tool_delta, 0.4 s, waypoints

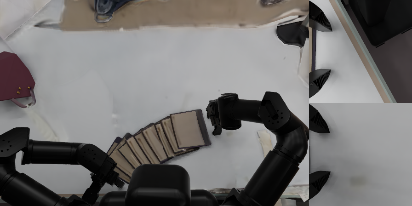R 258 1198 466, 0 100 0, 19 0 -98, 75. L -209 1199 207, 0 100 0, -87 0 50, 76. Camera 1198, -2 90 44, 100 2 0

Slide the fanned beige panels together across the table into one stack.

R496501514500499498519 L499500501500500501499
